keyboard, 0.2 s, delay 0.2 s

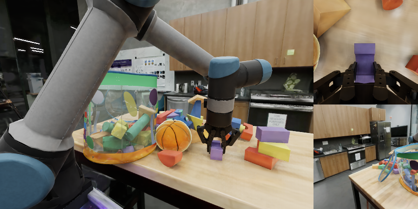R 199 256 487, 6 98 20, 96 0 -27, 30. Camera 284, 0 19 98, 100 2 0

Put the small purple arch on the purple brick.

> r23 x30
